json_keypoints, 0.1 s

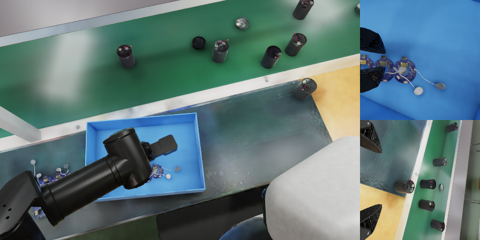R 268 -451 218, 75 30 -59, 36 -93 -2, 92. L 317 255 20, 0 0 -100, -98 -19 0, 24. Camera 139 166 966, 33 -8 -94, -25 -97 0
{"right": {"points": [177.8, -486.5, 289.5, 247.4, -398.3, 219.2, 287.8, -503.2, 217.5]}, "left": {"points": [317.1, 255.1, 139.8, 295.5, 250.9, 19.8, 338.7, 259.1, 19.8]}}

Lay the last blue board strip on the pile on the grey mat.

{"left": {"points": [316.4, 254.9, 135.2, 294.8, 251.0, 15.3, 337.7, 259.0, 15.2]}}
